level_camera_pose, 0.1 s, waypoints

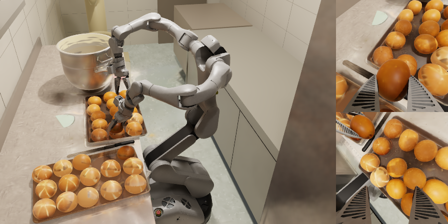R -297 1035 1739, 10 95 -29, -78 26 57, 118. L -313 1094 1442, -42 86 30, 72 11 69, 80. Base. Camera 1227, 0 56 83, 100 0 0
R426759685510595471422526557118 L422774611458586530572511569080 B500500500

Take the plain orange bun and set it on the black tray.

R426759685511595471422526557120 L415772592457585531571511570079
